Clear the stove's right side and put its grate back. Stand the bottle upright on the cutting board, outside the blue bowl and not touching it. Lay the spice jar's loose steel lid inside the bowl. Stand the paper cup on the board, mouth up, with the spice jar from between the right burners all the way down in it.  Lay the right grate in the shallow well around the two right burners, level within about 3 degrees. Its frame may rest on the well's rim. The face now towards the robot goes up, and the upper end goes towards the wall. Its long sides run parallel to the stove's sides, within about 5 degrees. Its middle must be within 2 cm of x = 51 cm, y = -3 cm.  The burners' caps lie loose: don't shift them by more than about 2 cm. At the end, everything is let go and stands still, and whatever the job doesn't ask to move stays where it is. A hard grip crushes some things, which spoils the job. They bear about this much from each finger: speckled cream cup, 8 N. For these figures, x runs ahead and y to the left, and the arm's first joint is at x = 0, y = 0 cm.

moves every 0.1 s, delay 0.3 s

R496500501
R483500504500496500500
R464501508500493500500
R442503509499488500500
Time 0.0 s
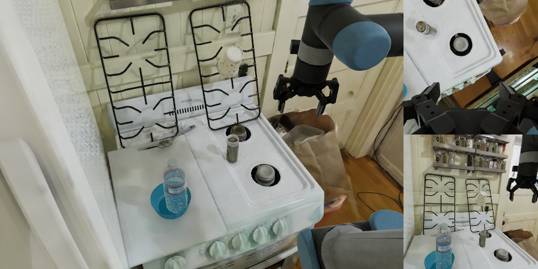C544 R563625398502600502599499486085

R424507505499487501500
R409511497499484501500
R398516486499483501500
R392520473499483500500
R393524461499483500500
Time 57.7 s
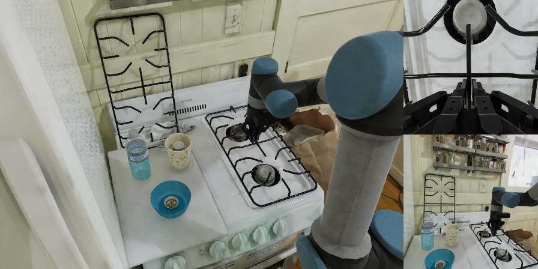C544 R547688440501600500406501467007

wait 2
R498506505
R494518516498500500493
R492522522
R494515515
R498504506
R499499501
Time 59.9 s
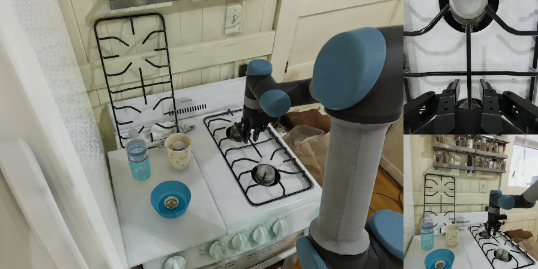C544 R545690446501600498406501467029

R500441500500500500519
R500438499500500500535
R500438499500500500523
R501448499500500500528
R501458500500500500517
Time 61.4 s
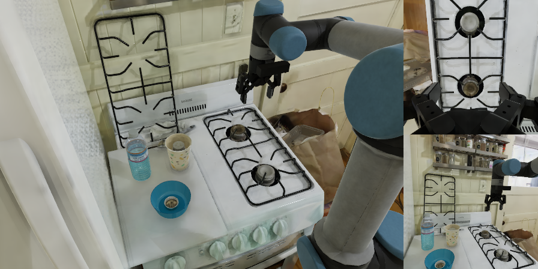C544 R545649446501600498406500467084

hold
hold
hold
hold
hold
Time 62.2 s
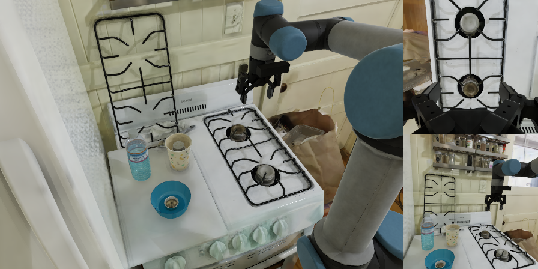C544 R545649446501600498406500467084

done
